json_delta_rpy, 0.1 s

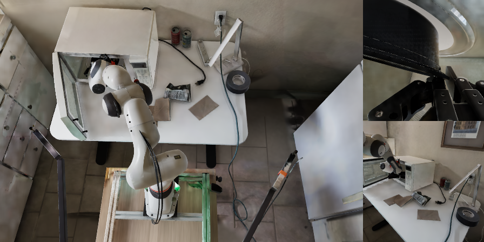R 744 495 110, 82 38 -43, -51 82 -24, 12. Camera -294 -109 1428, 45 2 -89, 4 -100 0

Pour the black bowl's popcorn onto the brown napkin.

{"arm": {"position": {"x": -19.3, "y": -2.9, "z": 1.9}, "grip": 0.00}}
